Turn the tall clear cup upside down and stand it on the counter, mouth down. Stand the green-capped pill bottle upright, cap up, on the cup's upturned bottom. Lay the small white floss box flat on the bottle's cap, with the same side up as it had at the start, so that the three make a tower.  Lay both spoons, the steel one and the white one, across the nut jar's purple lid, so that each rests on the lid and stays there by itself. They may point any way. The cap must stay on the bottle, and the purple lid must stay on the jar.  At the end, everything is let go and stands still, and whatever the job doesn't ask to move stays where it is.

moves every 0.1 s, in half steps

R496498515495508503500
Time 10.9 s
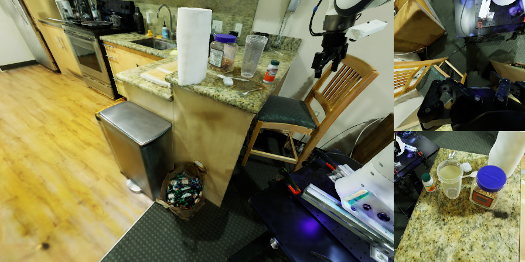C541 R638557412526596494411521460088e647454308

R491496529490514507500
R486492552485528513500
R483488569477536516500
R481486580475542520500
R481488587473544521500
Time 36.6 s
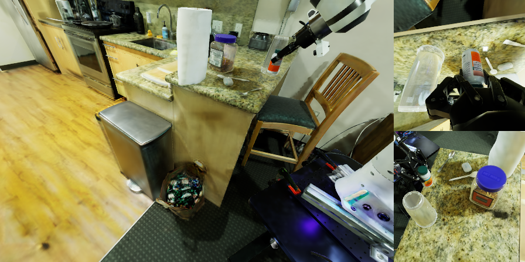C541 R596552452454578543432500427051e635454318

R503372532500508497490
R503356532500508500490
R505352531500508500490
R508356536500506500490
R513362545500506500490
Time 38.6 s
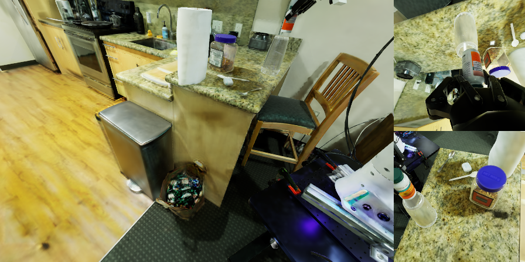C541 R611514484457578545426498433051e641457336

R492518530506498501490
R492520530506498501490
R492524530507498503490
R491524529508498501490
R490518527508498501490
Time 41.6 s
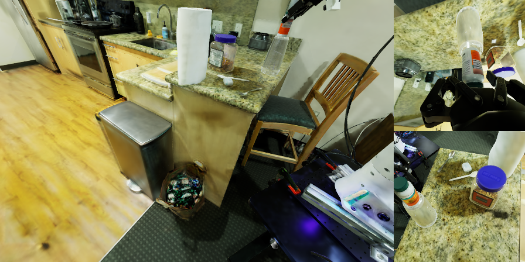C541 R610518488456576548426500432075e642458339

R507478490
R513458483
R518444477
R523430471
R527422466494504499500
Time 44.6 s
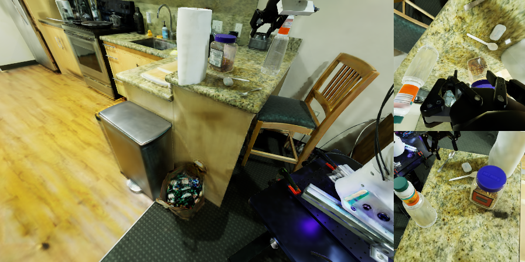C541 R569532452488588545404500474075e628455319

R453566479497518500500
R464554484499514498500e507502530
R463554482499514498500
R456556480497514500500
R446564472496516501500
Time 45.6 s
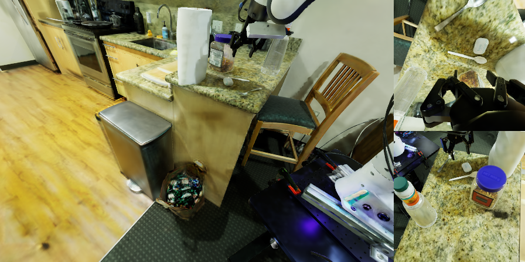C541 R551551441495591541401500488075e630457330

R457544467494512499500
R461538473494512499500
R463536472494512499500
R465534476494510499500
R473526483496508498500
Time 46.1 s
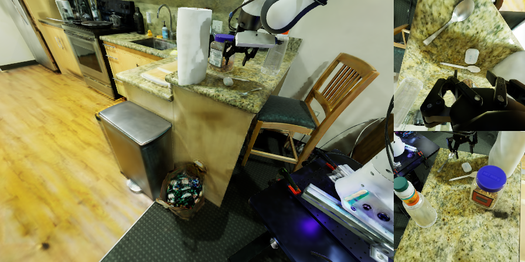C541 R544558434497592539400499494075e630458335

R481524491496506498500
R489524498498506497500
R494524502
R495524503
R496524505
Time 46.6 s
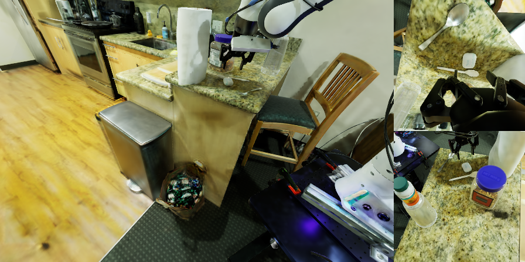C541 R542562433497593537400499495075e630459340

R496522505
R496520505
R496514505
R498510504
R499504506
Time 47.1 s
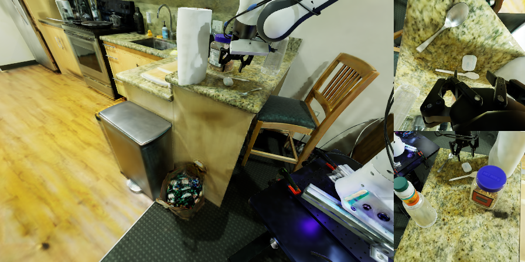C541 R542564433498593536400499496075e630460342

R499502506
R499502506
R501502504
hold
hold
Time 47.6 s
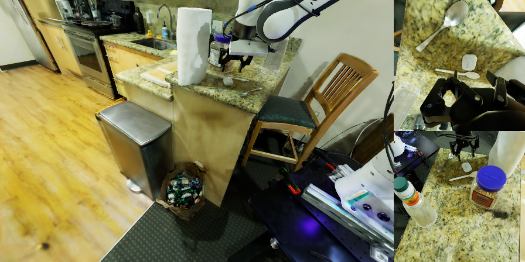C541 R542565434499593537400500496075e630461343

hold
hold
hold
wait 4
R500528503
R499556506
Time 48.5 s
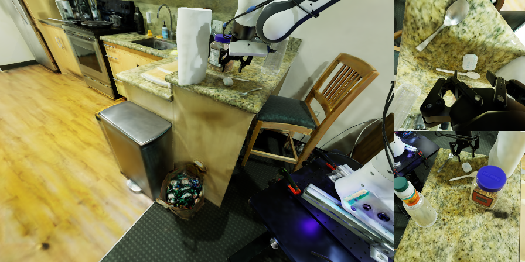C541 R542566435500592538400501497075e630461344

R499572508
R496576508
R490560507497500507500
R487542507499500508500
R486522505500500507500
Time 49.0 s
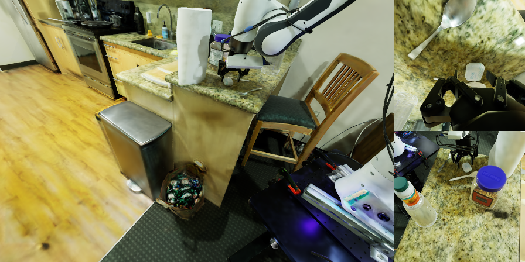C541 R544577436502593537400503498075e630465352

R486508505502498506500
R485500503502498506500
R487496502502498506500
R488498501502498506460
R491500501501498504460
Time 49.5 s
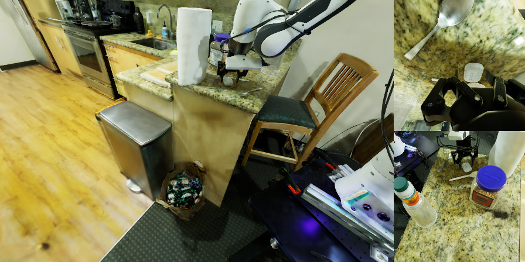C541 R543578436501593537400502498066e630465353

R493500500501498504460
R496502501500500503460
R499502498500500503460
R500502497500500500460
R500490497500500500460
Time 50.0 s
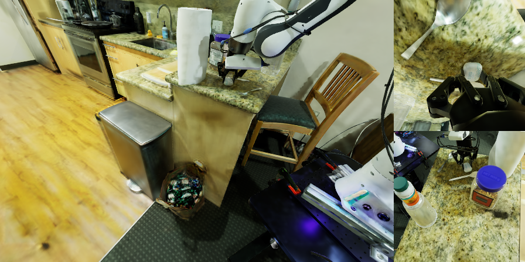C541 R542578437499593538400500498044e630465352

R502478496500500500460
R502446496
R502412496
R505418497
R514436495
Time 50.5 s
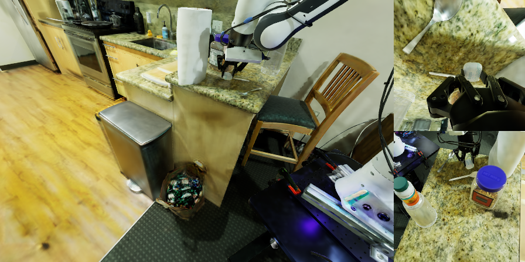C541 R539570437496592538400497498044e630464350

R519466492500498493490
R520484490497498492490
R520492490495498493490
R520492490495500493490
R516490491498500494490
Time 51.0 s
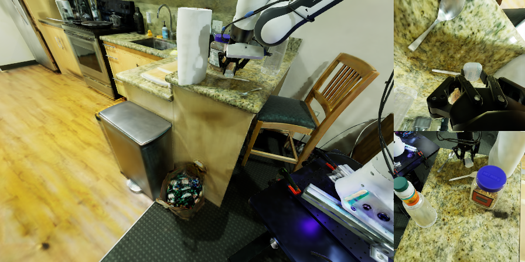C541 R541568437498593537400498498044e630463347

R513490493
R507492495
R505496497
hold
hold
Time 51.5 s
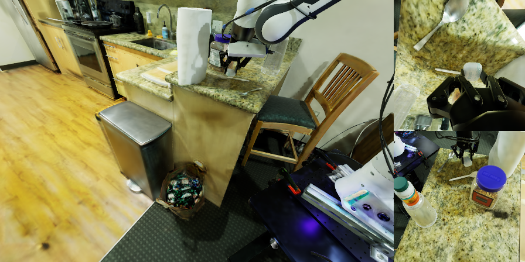C541 R542566436500593538400501497044e630462346

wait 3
R496500501
R496500501
R496500501
R496500501
R496500501
R514476512498496501490
R533450523498490501490
R558414540500486500490
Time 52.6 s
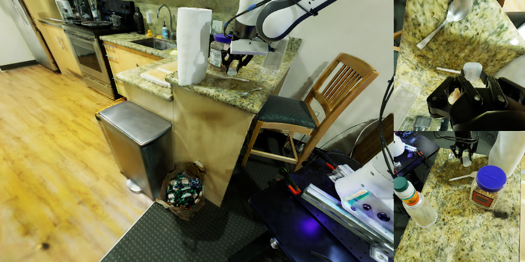C541 R545564437498593535400500495044e631461343

R576388551502482499490
R583372554503480498490
R583368551502478496490
R581366545503476493490
R579364542501476494490
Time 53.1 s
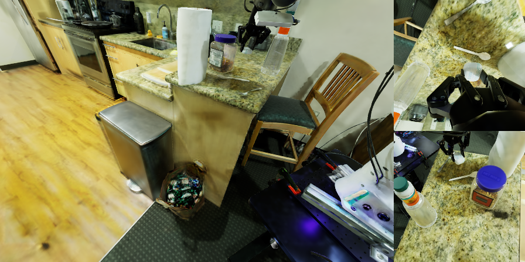C541 R559542448493593535402499482044e631457331

R577362543501476494490
R577362546499476496490
R578366550498476497490
R578370555496476498490
R584380566497478500490
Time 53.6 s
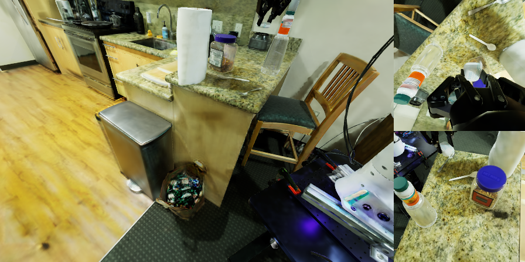C541 R574517456491593535405503468044e631456326

R587388573497478502490
R581414575496482505490
R573438575495484506490
R570456573495486506490
R549472558495490506490
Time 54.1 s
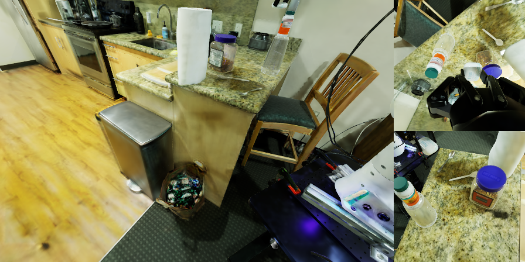C541 R588501467487593534409502459044e636457333

R553478558495492503490
R561478562497494502490
R573476568498494501490
R563482561
R568488564
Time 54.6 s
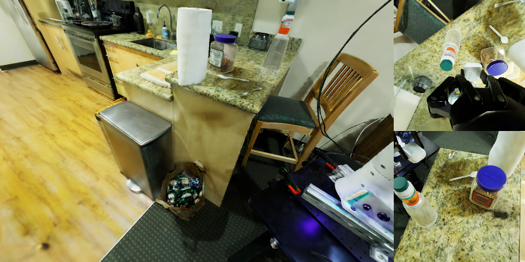C541 R598497475484593534410501456044e640459340

R571494565497496500490
R572494566
R565498560498496501490
R554512552e517524552
R545524542
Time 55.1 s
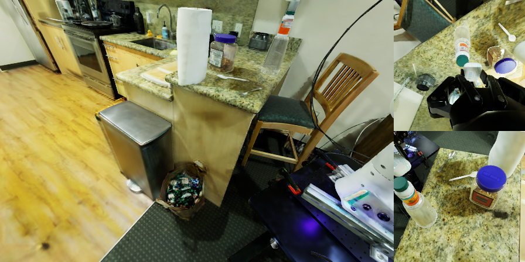C541 R607495483483592534411500454044e644461347

R533528533
R515530524
R507528520
R506528518
R506530518
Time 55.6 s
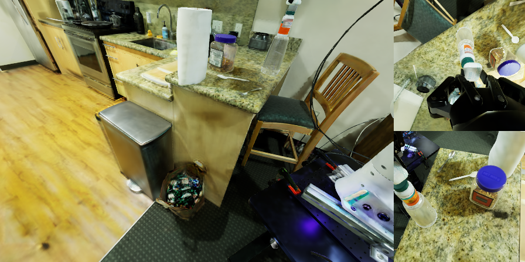C541 R610498485483593533411500454044e645462349

R507534517
R507536517
R507532517
R507526517
R509520516
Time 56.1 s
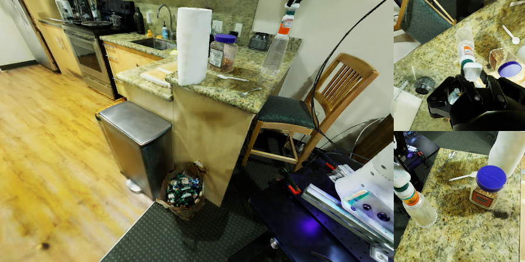C541 R610501485483593532412500453044e645462349

R509516516
R509514516
R509514516
R507514513
R503510510
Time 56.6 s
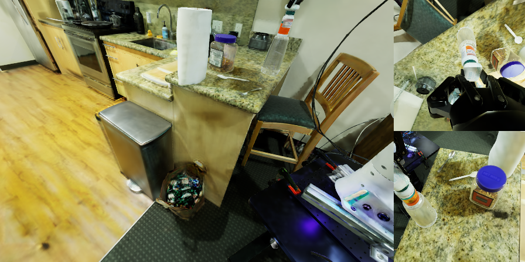C541 R611503487483593533411500454044e645463350

R499506506
hold
hold
hold
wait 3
R500500500498500501518
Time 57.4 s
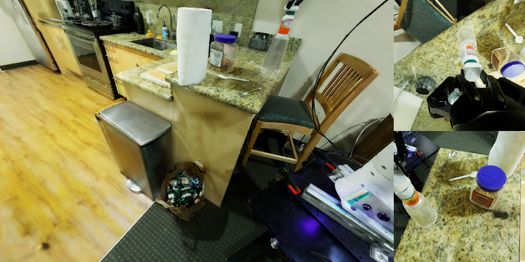C541 R611503487483593533411500454044e645463350

R500500500498500501518
R500500500498500501518
R500500500500500500511
R502486499
R504472495
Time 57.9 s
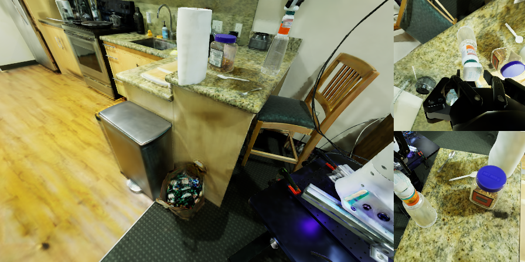C541 R611503488483593533411500454062e645463350

R506454491
R507440485
R499438478496498498500
R492440471496496498500
R467464460496492498500
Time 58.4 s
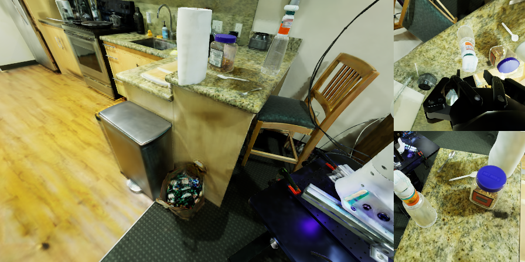C541 R611493486482592534412500453062e645463350

R447486450497490495500
R438502441495490493500
R434516432496490491500
R435526426497490490500
R437534425499490488500
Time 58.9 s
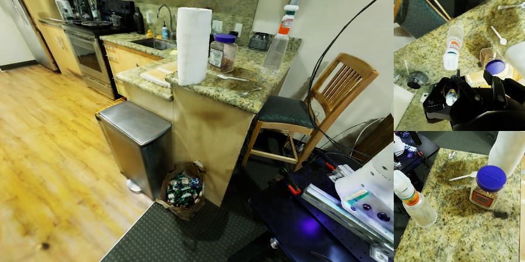C541 R597493478481593531416500446062e642461346

R461528442500494490500
R463536448502492489475
R461544449503488490475
R450554447503484490478
R464544457503488490489
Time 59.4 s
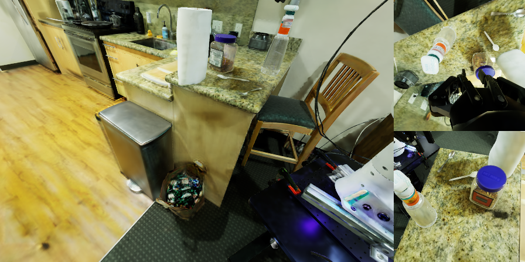C541 R587499470481594529421503439037e638458340

R467552457503486490500
R469560460503480493500
R464574460503476493500
R477558467504482495500
R476564470504480495500
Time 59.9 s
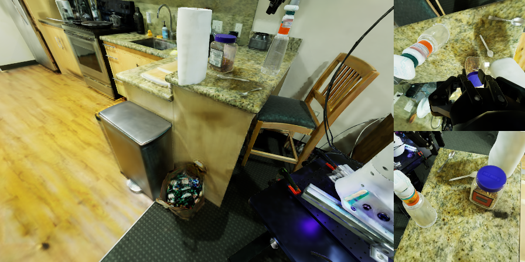C541 R579510464479594526430504429037e636458336

R476570470502476496500
R471582469502472496500
R479564473502480496500
R477566475503478498500
R473570475503474500500
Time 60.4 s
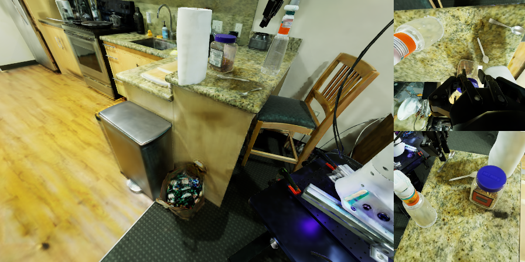C541 R574522461475594522442503419037e636457336

R467582474503470500500
R476566480502478499500
R470568479500478500500
R463572480501474502500
R455580478501470504500
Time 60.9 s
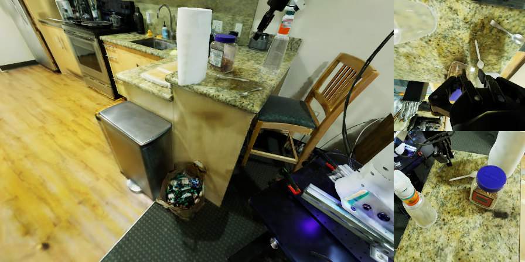C541 R568534457471594517456503410037e636458338

R466564483501478502500
R463566482500478503500
R459568480501474504500
R451576476501470504500
R460560479501478504500
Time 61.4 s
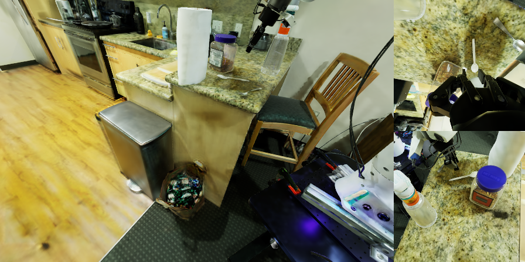C541 R561547454467594511471501404037e637460343

R458560479500480503500e495510523
R459554480501480502500
R458552479501480502500
R463548480502482503500
R476536487501488502500
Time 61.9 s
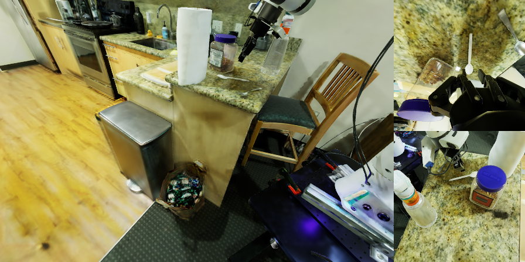C541 R554556450464593506483499401037e636462348

R485534493501492502500
R489530495503494500500
R490528497
R492528496
R495526496
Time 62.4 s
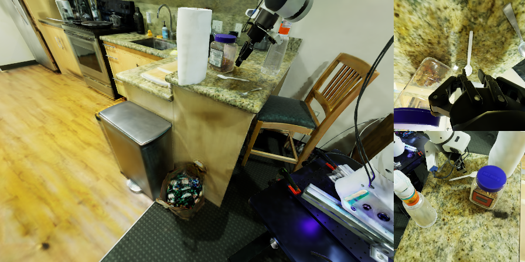C541 R551561449462592504485498401037e636464351

R495524496503496498500
R498524497503496498500
R499522498505496497500
R500518500505496497500
R502512499505498497500
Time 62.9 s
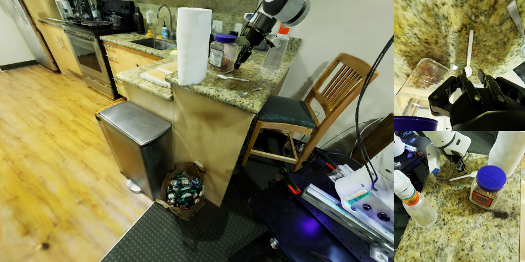C541 R550564449461592503487498401037e636464353

R502508499505498497500
R504506499505498497500
R504506499505498497500
R504506499505498497500
R503506498
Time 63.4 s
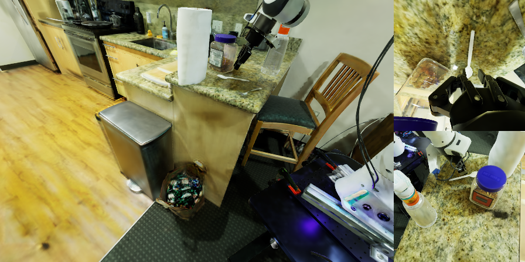C541 R550564449462592504487499401037e636464353

R502504496
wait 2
R502496499
R502496499
R502496499
R497522500
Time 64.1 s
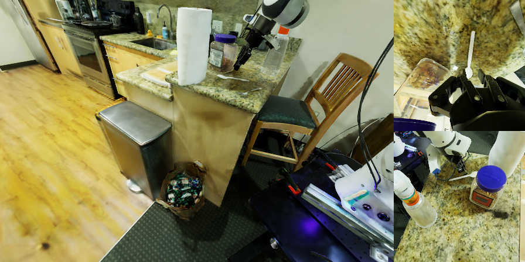C541 R550565449462593505488500401037e636465353

R493550500
R490566500
R487572502
R485560506
R486548508
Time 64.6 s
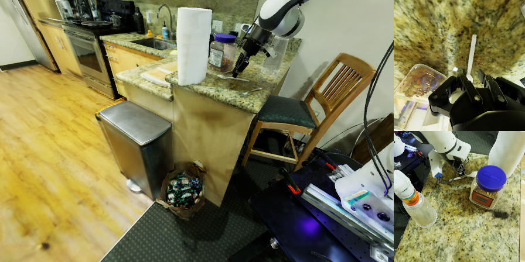C541 R550574448463593505489501401037e636466356

R489530508
R490518507
R493510507
R493508507
R493506507497504500464
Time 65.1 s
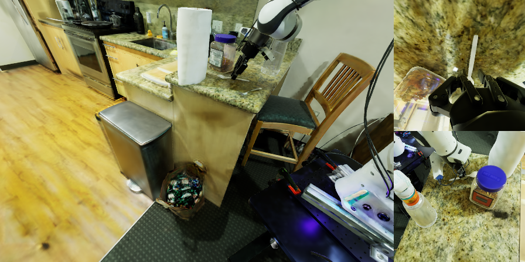C541 R549577448463593505488501401035e636468358

R493506507498502501464
R493502505498500501467
R496500505498500501478
R498500504498500501488
R500500500500500500492
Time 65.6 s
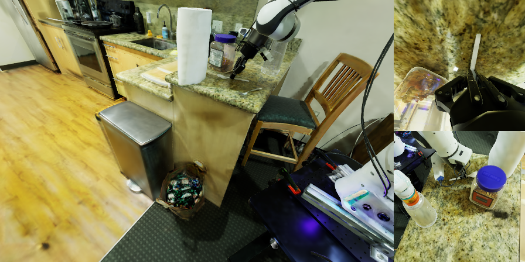C541 R548577450462593505487500401008e636469359

R500488497499500498493
R502476496499500498493
R502444496
R504414492
R506424488
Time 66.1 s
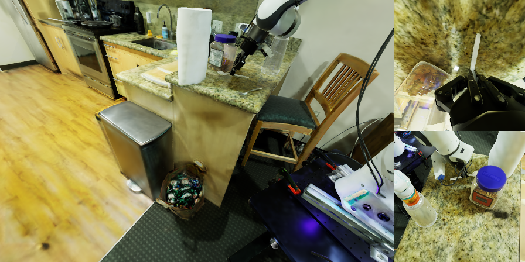C541 R547572452462592506487501401008e635468359

R507442483
R511468477
R511486477
R511492477
R510494483
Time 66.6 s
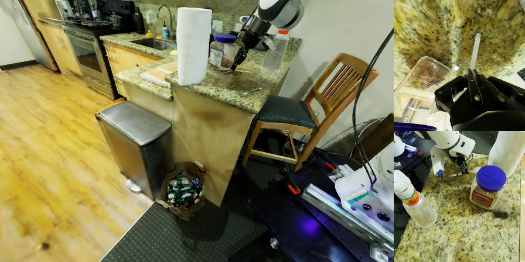C541 R547567451463593505487500401008e635466356

R510494486
R507496490
R504498492
R502500496
hold
